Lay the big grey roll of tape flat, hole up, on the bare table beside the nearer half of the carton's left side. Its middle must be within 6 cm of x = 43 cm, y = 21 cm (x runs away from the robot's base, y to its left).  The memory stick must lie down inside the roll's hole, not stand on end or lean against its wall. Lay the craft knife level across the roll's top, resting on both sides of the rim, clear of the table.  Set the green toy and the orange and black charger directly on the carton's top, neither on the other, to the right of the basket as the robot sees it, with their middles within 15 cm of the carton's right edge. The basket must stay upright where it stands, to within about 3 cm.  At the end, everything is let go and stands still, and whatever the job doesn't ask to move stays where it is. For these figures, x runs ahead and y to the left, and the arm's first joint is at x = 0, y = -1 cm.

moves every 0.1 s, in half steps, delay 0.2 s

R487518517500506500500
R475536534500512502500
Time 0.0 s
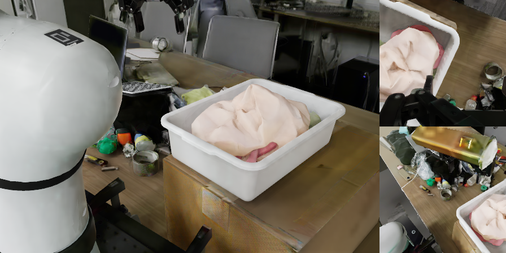C529 R485549425510600501409508541083e440452316

R453568566502522502492
R436594594502530504492
R425616613502536506489
R422626623502538506500
R426630627503540508491
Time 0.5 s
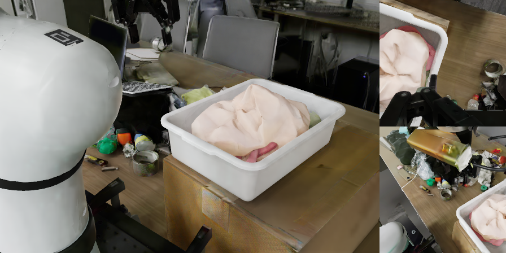C529 R475563436510600500416508554073e445451329

R432632628501540506495
R434636628501540508491
R434640628503542508495
R434644626503542508491
R432650622503542508495
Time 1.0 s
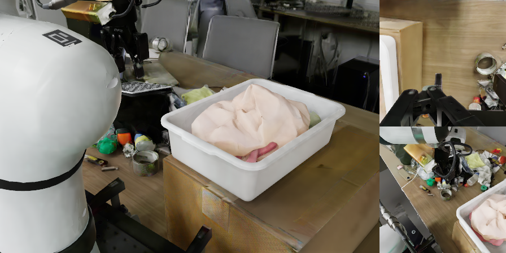C529 R462587454508600499431506572060e458455356

R432654618503542508491
R435658616502542506500
R441662613502540506492
R445664611502540504500
R447664611504540502491
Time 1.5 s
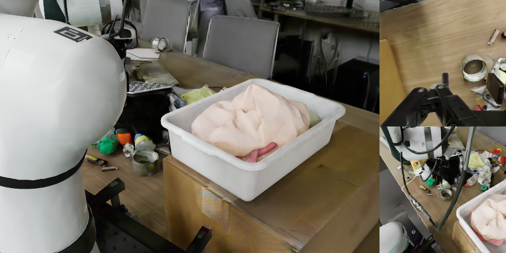C529 R450611469503600498449503586049e466469382

R447664611504540502495
R451666606504540500491
R455670604506540499495
R464666591506534499493
R470662579506526499500
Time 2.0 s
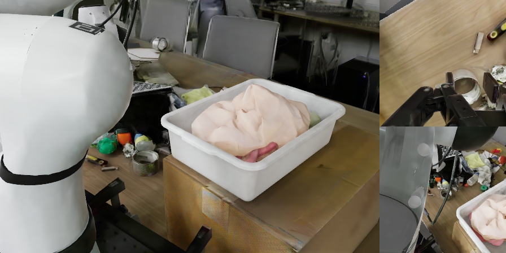C529 R439643485500600498474502596036e462496403

R479656564504518500500
R487648555506512499500
R494626547506508499500
R497604540506504499500
R499566534506504499500
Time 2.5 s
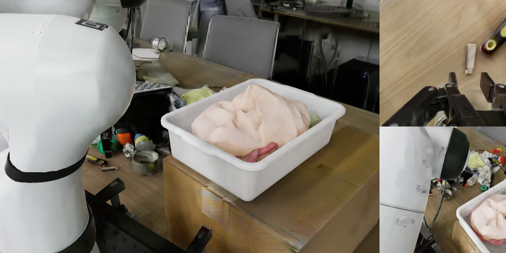C529 R435670490500600497482503598033e457519411

R501532532506502499500
R501510530506502499500
R500498526
R500498522
R499500516
